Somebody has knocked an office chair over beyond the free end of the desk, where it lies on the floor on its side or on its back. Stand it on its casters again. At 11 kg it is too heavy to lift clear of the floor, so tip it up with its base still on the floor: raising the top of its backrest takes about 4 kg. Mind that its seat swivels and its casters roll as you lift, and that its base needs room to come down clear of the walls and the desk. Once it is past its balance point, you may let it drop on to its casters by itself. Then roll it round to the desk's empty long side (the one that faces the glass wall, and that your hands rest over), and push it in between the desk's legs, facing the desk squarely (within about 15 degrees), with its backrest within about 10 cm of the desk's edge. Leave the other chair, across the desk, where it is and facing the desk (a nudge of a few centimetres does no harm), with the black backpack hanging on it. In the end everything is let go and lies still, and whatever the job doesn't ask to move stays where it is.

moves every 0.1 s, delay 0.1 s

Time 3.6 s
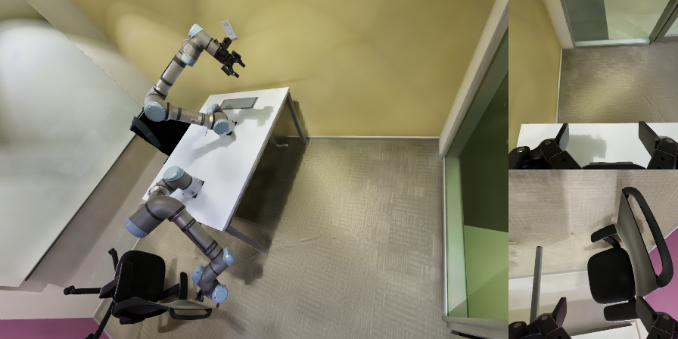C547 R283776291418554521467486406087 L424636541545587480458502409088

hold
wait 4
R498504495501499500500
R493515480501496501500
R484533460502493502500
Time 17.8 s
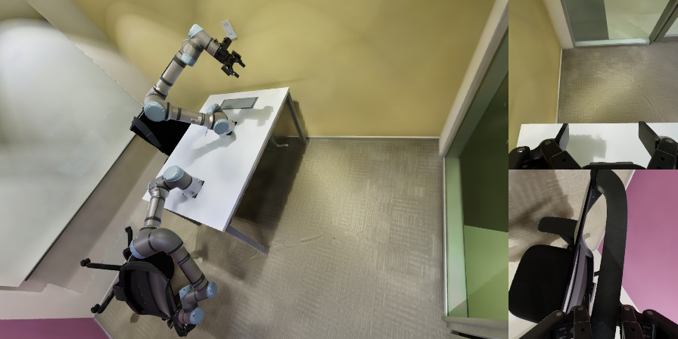C547 R211801253406533499482446418030 L424636541545587480458502409088

R496496499488506500490
R495494499482509501490
R493489501479511501490
R492484503479512502490
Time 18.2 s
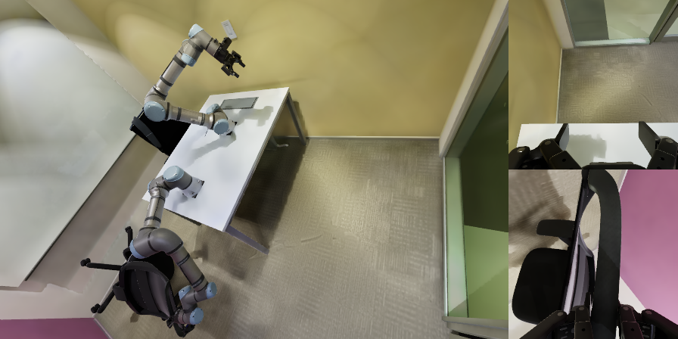C547 R211801253406533500479439423028 L424636541545587480458502409088

R491480505479512502472
R493482504484509502473
R494481504486509502473
R496480505487508502490
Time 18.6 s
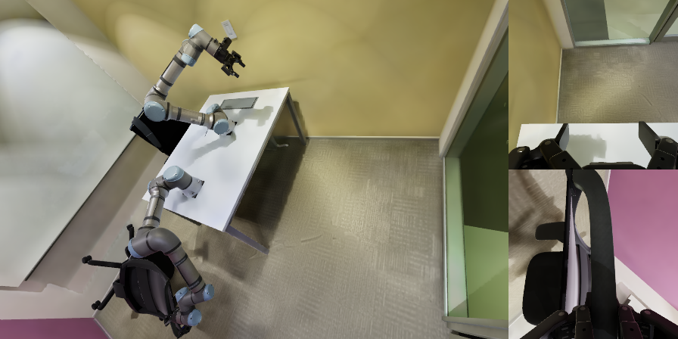C547 R208798254405532504473428436027 L424636541545587480458502409088

R497478507488509502490
R497476507488509503490
R499478506489508502490
R499477507488508503490
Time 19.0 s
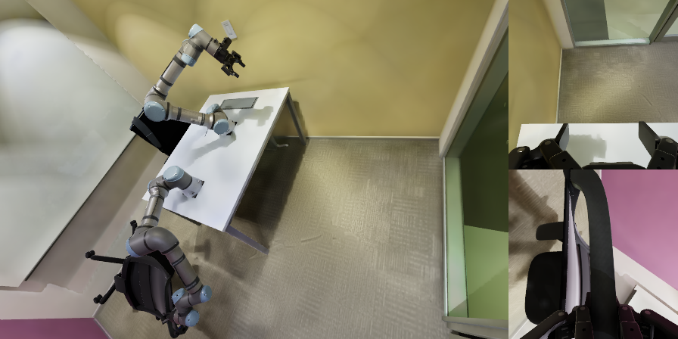C547 R207794257405530508470422445027 L424636541545587480458502409088

R499478508487508503490
R499478510486509504490
R500479511486508504490
R501479512485508505490
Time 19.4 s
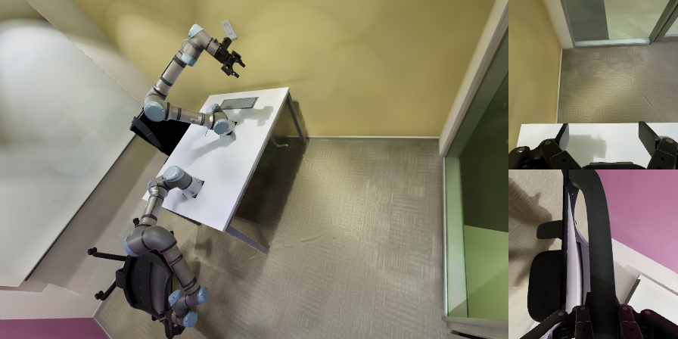C547 R207789259405529512469416455027 L424636541545587480458502409088

R501479513484508505490
R502479514484508505490
R502481513485508504490
R503481514485508504490
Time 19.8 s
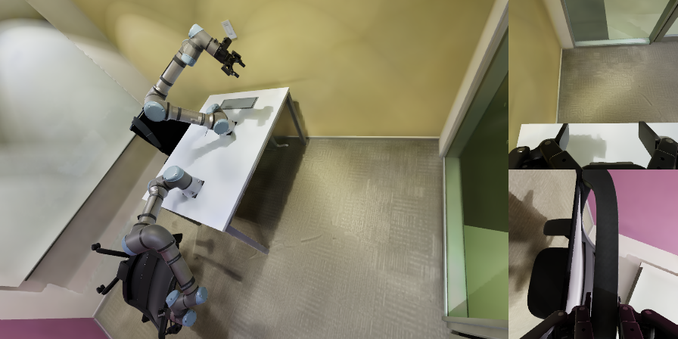C547 R207785263405526515470410469028 L424636541545587480458502409088

R503481515485508504471
R504481516485507505470
R503481515486507505470
R504478512487505504490
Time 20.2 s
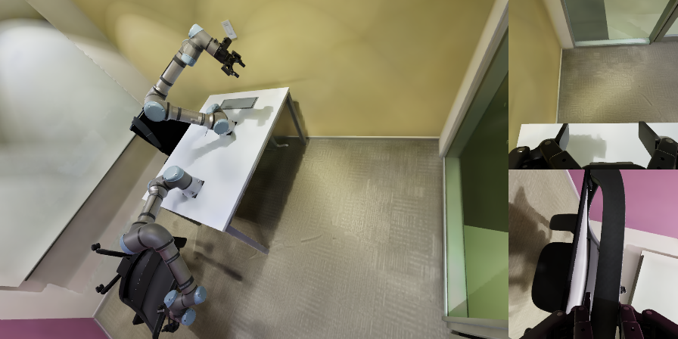C547 R207782267405525518472406482029 L424636541545587480458502409088

R505476510489504502490
R506475508490503501490
R507474507491503501490
R507474507491503501490
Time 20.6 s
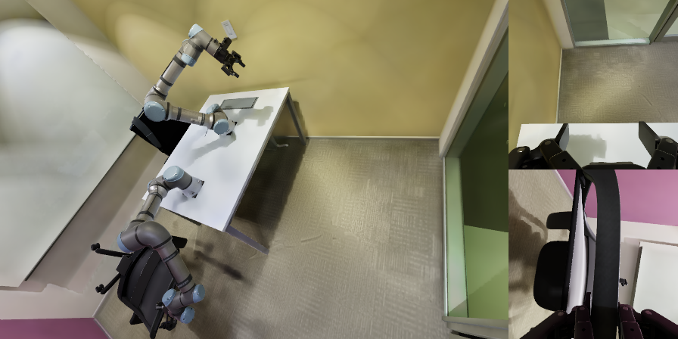C547 R208777270405524519474404491028 L424636541545587480458502409088

R507474507491503501490
R507474508492502500490
R506477506493502500490
R509478504494501500490
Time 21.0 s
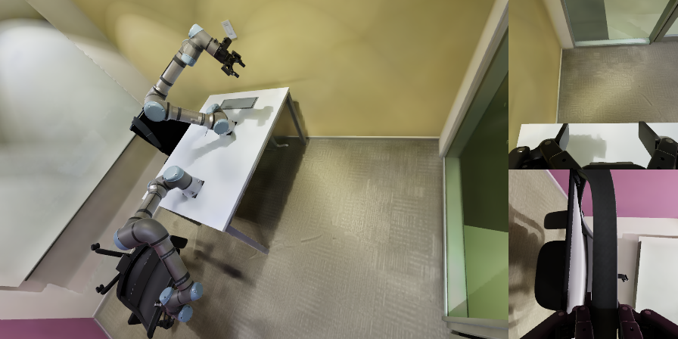C547 R209772272405525520474403499027 L424636541545587480458502409088

R512479502495501500490
R515479501495501499490
R517478500496500499490
R518478499496500499490
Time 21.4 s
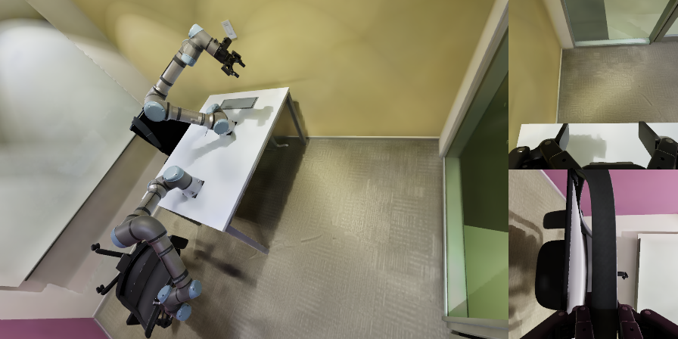C547 R211767273405526520474403503027 L424636541545587480458502409088

R518478499496500499490
R518478499496500499490
R518478499496500499490
R519479498497500499490
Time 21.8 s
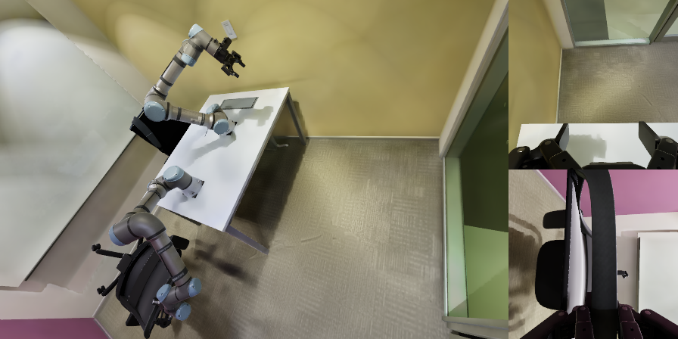C547 R215763274406527520474404506027 L424636541545587480458502409088

R520480498
R521481497
R522482497498500499490
R522482497
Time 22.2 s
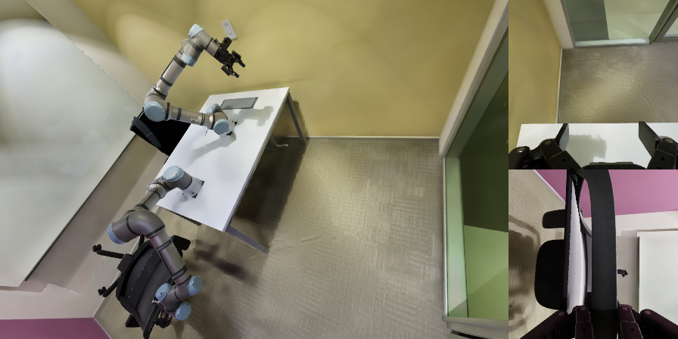C547 R219759274406528519473404507027 L424636541545587480458502409088

R522482496497500499490
R523482496497500499490
R523482496497499499490
R518485496
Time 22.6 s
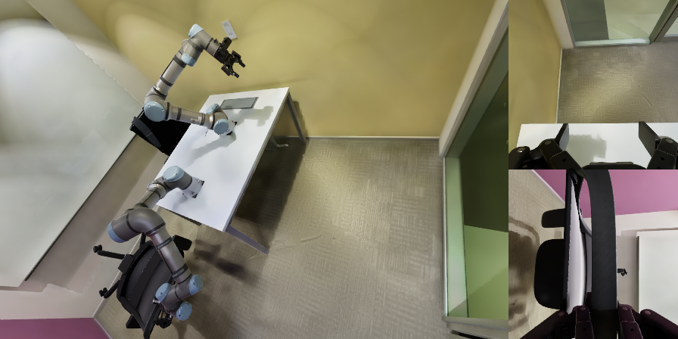C547 R224756273406529519472404508027 L424636541545587480458502409088

R518485496
R518486496498499499490
R520486497
R522485496
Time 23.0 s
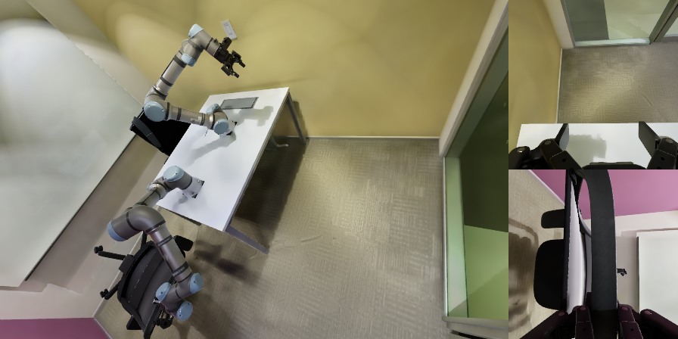C547 R228753273406529518472405509027 L424636541545587480458502409088

R523484496498500498490
R523484495
R523483495
R523484495
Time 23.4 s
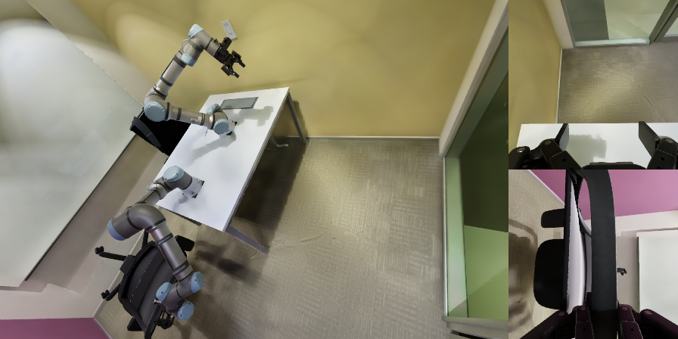C547 R233750272406531518471405510027 L424636541545587480458502409088

R519486496
R519487496498499499490
R519487496
R521486496
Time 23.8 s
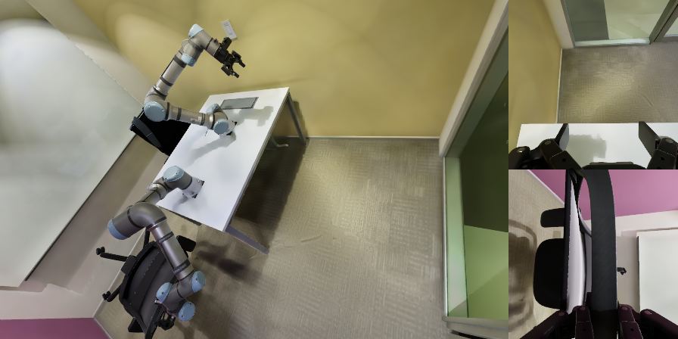C547 R237747272407531517470405511027 L424636541545587480458502409088

R523485495499499498490
R524484495
R524484495
R524484495
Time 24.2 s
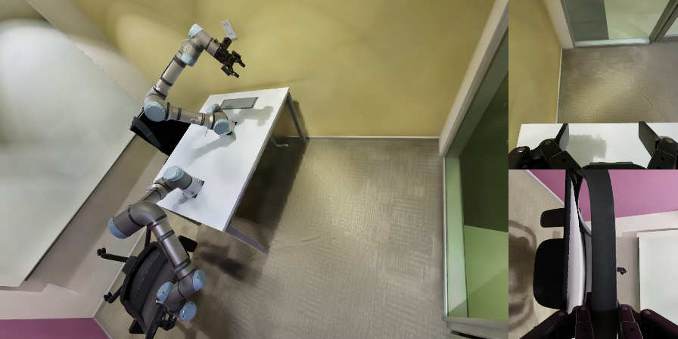C547 R242745271407532517469405511027 L424636541545587480458502409088

R524485495499500498490
R519487496
R519487496
R519487496
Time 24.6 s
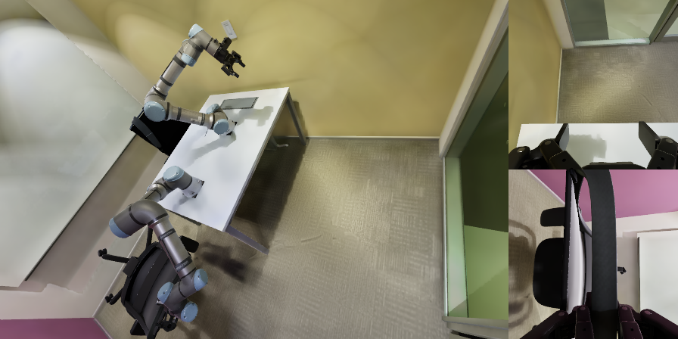C547 R247742271407533517468406511027 L424636541545587480458502409088

R521487496499499499490
R523486495
R524485495498499498490
R524485495
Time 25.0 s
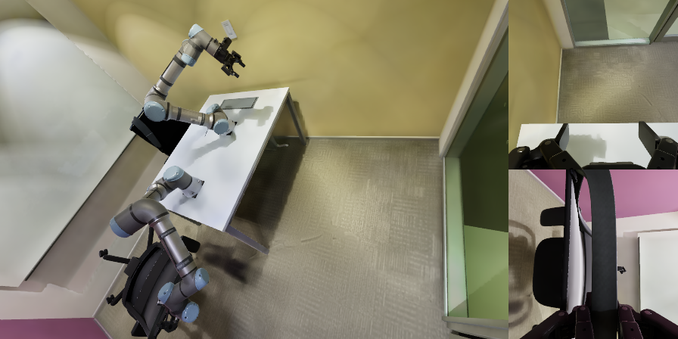C547 R251740270407534516468406511027 L424636541545587480458502409088

R524485495
R524485495
R519487496
R520487496499499499490
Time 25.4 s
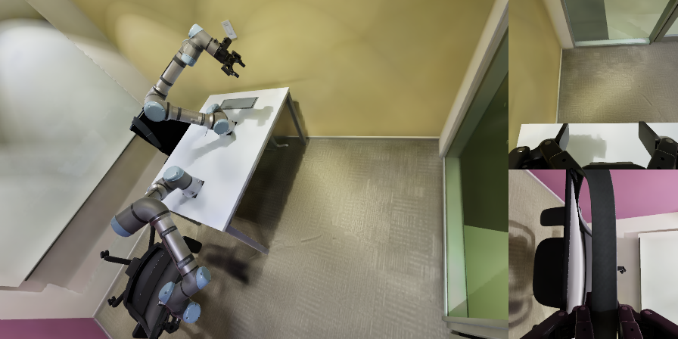C547 R257737269408535516466407512027 L424636541545587480458502409088

R520487497
R521487497499499498490
R523486496
R524485496
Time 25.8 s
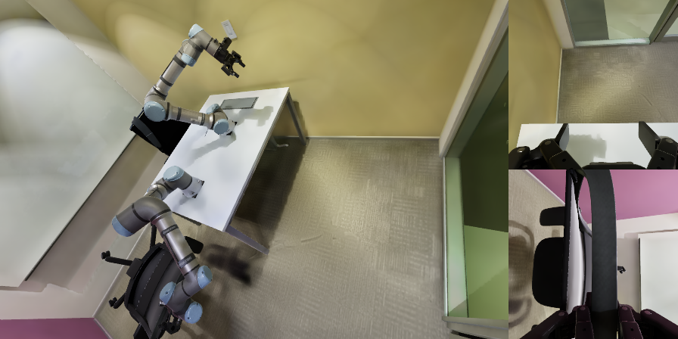C547 R261735269408536515466407512027 L424636541545587480458502409088

R524485496
R524484496499499498490
R524485496
R519488497
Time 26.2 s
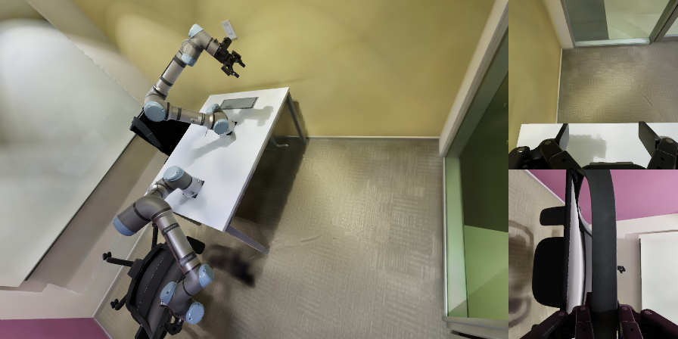C547 R266733268408537514465407512027 L424636541545587480458502409088

R519487497
R520486497
R521485497499500498490
R523485497
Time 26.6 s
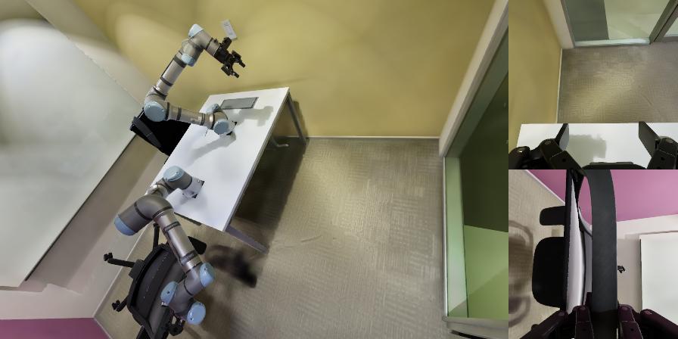C547 R270730267408538514464408512027 L424636541545587480458502409088

R524486497
R524486497499499498490
R524486497
R524487497
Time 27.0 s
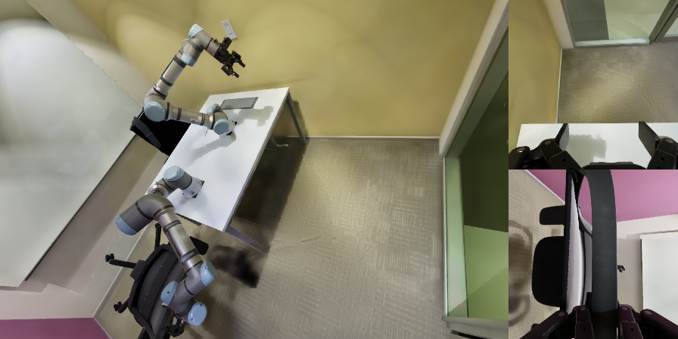C547 R276727267409539514462408513027 L424636541545587480458502409088

R518489498
R518489498500499498490
R518489498
R520488498
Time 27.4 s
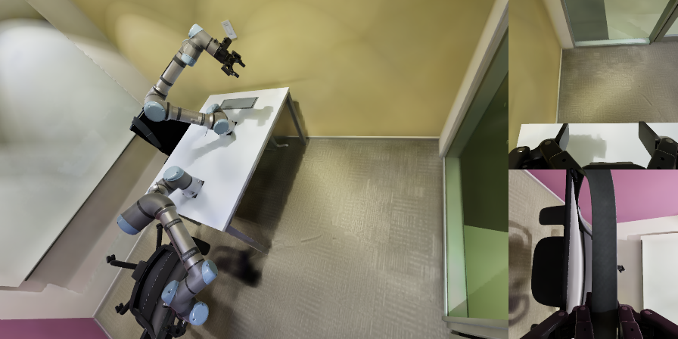C547 R280725266409540513461409513027 L424636541545587480458502409088

R522486498500500498490
R523486498
R523486498499499498490
R523486498
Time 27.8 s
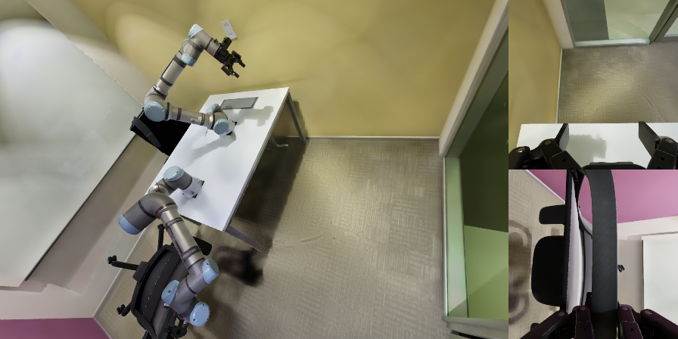C547 R285722266410541513460409513027 L424636541545587480458502409088

R523486498
R518489498
R518488499499500498490
R517487499
